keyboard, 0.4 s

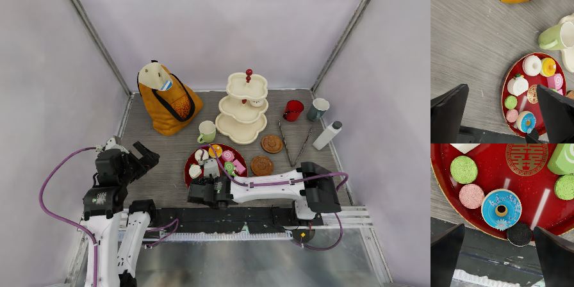R -31 756 210, -17 82 55, 96 1 29, 85. L -275 636 289, -1 60 80, 80 -47 37, 86. Camera 854, -2 87 50, 100 2 0

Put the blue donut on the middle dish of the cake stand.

R> a2 f27 w2
